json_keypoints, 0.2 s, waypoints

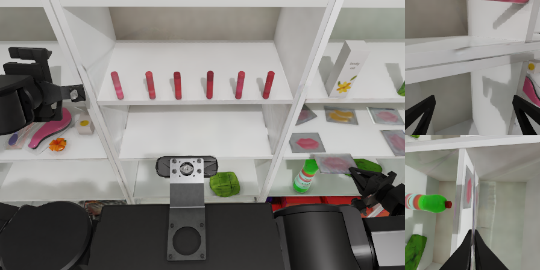R 280 -459 52, 86 45 -23, 22 8 97, 3. L 338 294 338, 93 -3 -36, -36 3 -93, 99. Camera -144 -15 715, 65 -2 -76, -2 -100 1
{"right": {"points": [175.9, -512.9, 79.0, 277.1, -460.1, 40.3, 282.2, -458.2, 62.9]}, "left": {"points": [225.6, 297.1, 381.1, 316.3, 295.6, 282.4, 358.9, 292.4, 393.9]}}

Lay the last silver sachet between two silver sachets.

{"right": {"points": [213.5, -556.8, 82.3, 316.8, -510.1, 41.8, 321.4, -507.9, 61.1]}, "left": {"points": [225.6, 297.1, 381.1, 316.3, 295.6, 282.5, 358.9, 292.4, 393.9]}}
